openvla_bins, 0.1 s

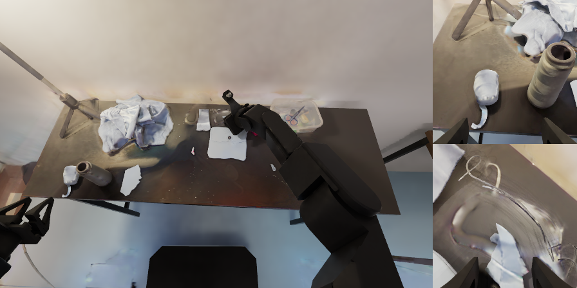R 52 -87 753, -37 -5 93, 76 -59 27, 40. L -445 145 503, 1 -57 82, 100 -1 -1, 55. Camera 659, -2 -43 -90

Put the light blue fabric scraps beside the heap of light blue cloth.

128 128 128 128 128 128 105 128 128 128 128 128 128 142
